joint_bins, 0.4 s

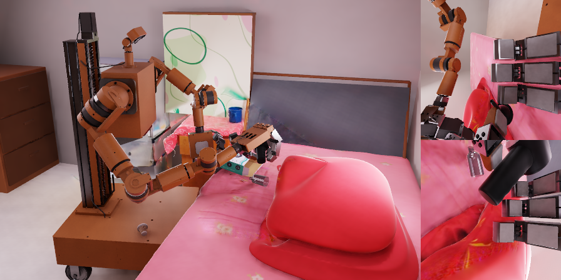R joints 136 -65 -128 -80 -14 -10 51, 618 -132 189, 21 17 -96, -96 23 -17, 16, tips -136 -52 131, -145 -102 120, -102 -111 109, -64 -122 100. L joints -145 -100 -28 82 -42 -108 2, 412 -76 145, 39 -90 19, -56 -40 -73, 9, tips -136 68 120, -115 86 113, -82 103 112, -59 127 101. Camera 570 -1773 860, -10 93 -34, 99 11 0

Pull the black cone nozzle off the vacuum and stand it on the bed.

138 133 119 160 96 53 165 31 128 128 128 128 128 128 128 128 128 128 128 128 128 128 128 128 128 128 128 16 128 128 128 128 128 128 128 128 128 128 128 128
